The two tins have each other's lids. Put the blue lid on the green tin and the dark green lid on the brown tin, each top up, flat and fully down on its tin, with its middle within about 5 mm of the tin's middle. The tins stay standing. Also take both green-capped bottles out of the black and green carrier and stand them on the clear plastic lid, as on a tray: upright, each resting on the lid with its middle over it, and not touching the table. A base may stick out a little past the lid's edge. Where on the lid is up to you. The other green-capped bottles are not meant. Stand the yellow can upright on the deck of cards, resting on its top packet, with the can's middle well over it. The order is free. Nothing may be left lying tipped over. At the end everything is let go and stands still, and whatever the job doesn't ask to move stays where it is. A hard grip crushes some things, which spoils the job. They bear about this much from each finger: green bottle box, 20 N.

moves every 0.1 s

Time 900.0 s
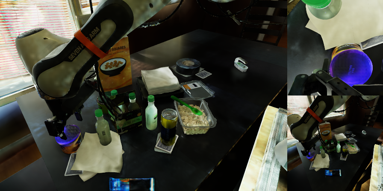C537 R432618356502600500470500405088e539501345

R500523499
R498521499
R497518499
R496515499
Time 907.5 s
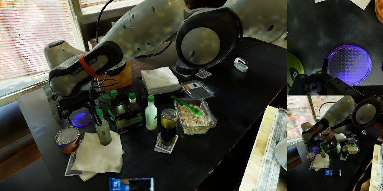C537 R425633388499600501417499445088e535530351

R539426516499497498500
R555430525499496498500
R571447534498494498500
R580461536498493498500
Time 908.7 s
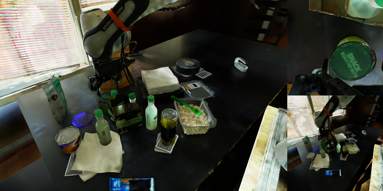C537 R455616411502600500421501439088e549496361

R507492489
R507492489
R509495489
R512500490
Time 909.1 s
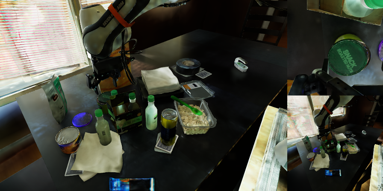C537 R454612409499600501421500438088e550494360

R513506492
R510509495
R506508498
R502505501
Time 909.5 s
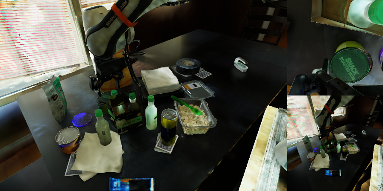C537 R458614407500600499421500438088e551492360

R498501502
R497500502
R497500502
R497500502
R497500502
R497500503
R497500502
R498500502
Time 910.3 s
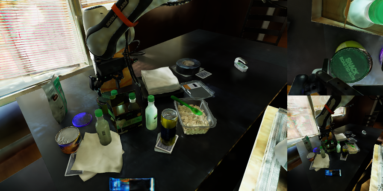C537 R457614407500600499421500438088e552492360

R499501501
R499502501
R499502500
R499502500
R500513499
R501523499
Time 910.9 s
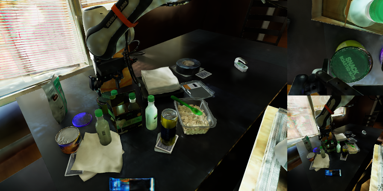C537 R457615408500600499422500438088e551493360

R500523499
R498523500
R497521501
R496518501
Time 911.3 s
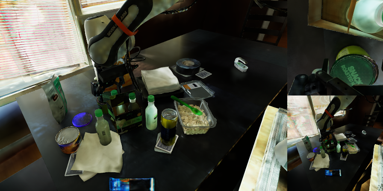C537 R458622407501600499422500438088e550496361

R496514502
R496511503
R496510503
R495510504
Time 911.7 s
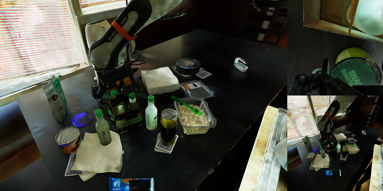C537 R458625407501600498422500438088e549498362

R495509505
R494508506
R494506506
R494504507
